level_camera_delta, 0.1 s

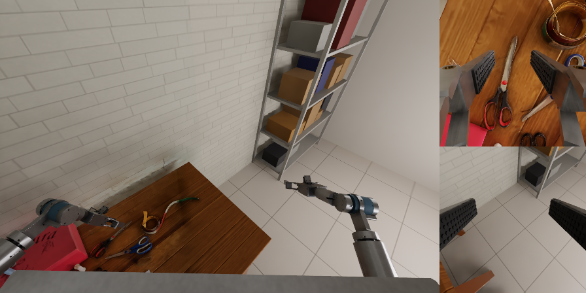R 393 745 573, -2 67 74, 100 1 2, 93. L -492 859 406, 13 94 31, 93 -1 -37, 50. Base. Camera 941, 1 66 75, 100 -1 0

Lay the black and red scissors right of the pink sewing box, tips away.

R500500500 L470520467486513507502 B500500500
